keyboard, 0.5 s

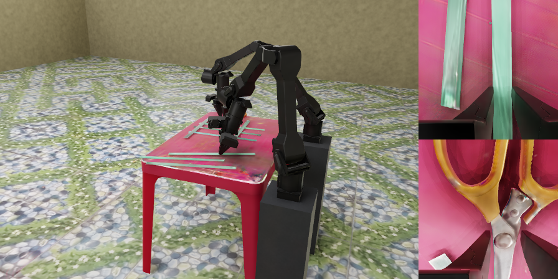R 61 501 1529, 1 100 -1, 65 -1 -76, 21. L 42 500 1130, -34 94 0, 2 1 100, 12. Camera 518, 0 37 93, 100 0 0

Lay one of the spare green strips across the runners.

R> d3 r44 w4 q13 l1 x21 L> d18 r35 w25 e15 x12
